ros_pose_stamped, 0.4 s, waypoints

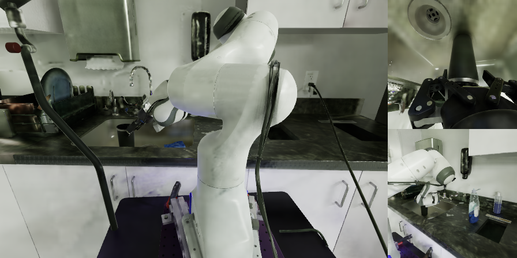R 543 346 -11, 22 65 -72, -95 32 0, 87. Camera -390 86 359, 93 -6 -36, -6 -100 0
pose: {position: {x: 0.5432, y: 0.3457, z: -0.0114}, orientation: {x: -0.540, y: 0.755, z: 0.216, w: 0.302}}
gripper: {position: 0.0875}

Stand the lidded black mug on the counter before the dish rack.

pose: {position: {x: 0.5569, y: 0.3790, z: -0.0157}, orientation: {x: -0.532, y: 0.756, z: 0.220, w: 0.311}}
